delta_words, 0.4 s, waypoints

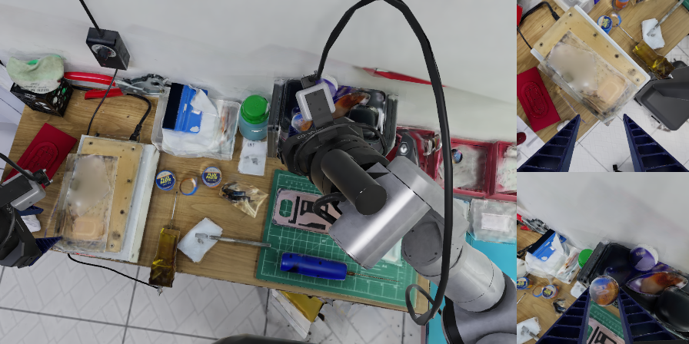R 72 735 288, -28 67 68, 92 0 38, 34. L -347 788 133, 34 91 26, 61 0 -79, 57. Camera 961, 0 96 27, 100 0 0

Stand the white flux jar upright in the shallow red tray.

R right 3 up 1 near 16 tipaway 0 close 7 L right 0 tipaway 0 open 1
